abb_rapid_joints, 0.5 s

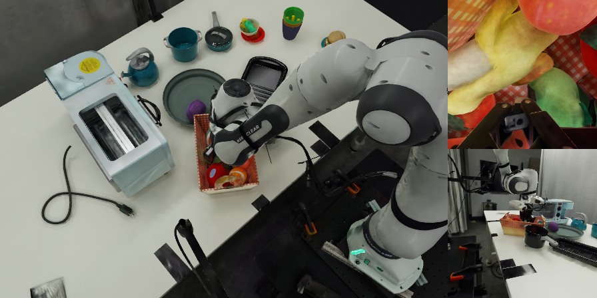R joints 0 20 17 -135 10 161 -7, 512 176 39, 8 18 -98, -24 96 16, 48. Camera 113 469 1059, 35 -29 -89, -65 -76 -1
MoveAbsJ [0.3,19.5,16.6,-135.1,10.4,161.2,-7.2], vmax, fine, tool0;
g_MoveTo 48.1;

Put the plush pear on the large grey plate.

MoveAbsJ [-0.6,14.6,17.0,-134.2,11.2,155.4,-7.5], vmax, fine, tool0;
g_MoveTo 8.1;
